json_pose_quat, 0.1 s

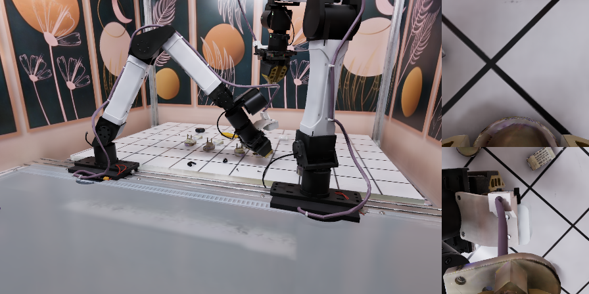R 241 -159 271, 17 11 -98, 68 -74 4, 12. L 237 -138 31, 44 -44 -79, -71 -70 0, 36. Camera -599 -283 295, 91 32 -28, 33 -94 0
{"right": {"position": [0.241, -0.159, 0.271], "rotation": [0.020, -0.926, -0.363, -0.102], "gripper": 0.012}, "left": {"position": [0.237, -0.138, 0.031], "rotation": [0.124, 0.872, -0.364, 0.302], "gripper": 0.036}}

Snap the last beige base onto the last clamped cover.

{"right": {"position": [0.239, -0.160, 0.272], "rotation": [0.018, -0.926, -0.363, -0.104], "gripper": 0.000}, "left": {"position": [0.238, -0.167, 0.026], "rotation": [0.140, 0.863, -0.376, 0.307], "gripper": 0.000}}
